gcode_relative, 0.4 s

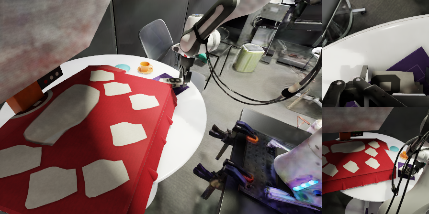R 543 -307 11, -1 2 -100, -60 80 2, 83. Camera 327 446 526, 29 -67 -69, -87 -48 10

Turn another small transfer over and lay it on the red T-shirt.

G91 G1 X0.2 Y-0.1 Z0.0 A-0.1 B0.0 C0.0 S82.8
